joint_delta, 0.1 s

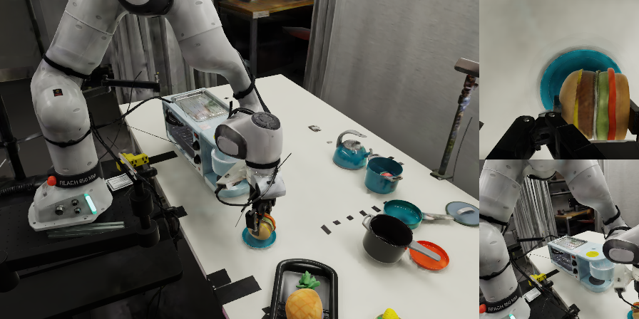R joints 4 33 -29 -132 42 156 -6, 432 -254 44, 0 0 -100, 81 58 0, 61. Camera 54 -949 805, 34 76 -56, 91 -41 0

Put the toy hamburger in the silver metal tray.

R526468469483472484521461
